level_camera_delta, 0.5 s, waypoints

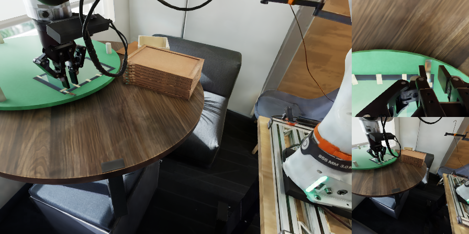R -260 317 485, 3 100 0, -48 1 -87, 24. Camera 391, 8 65 76, 99 -12 0

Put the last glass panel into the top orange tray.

R499526500500499503500
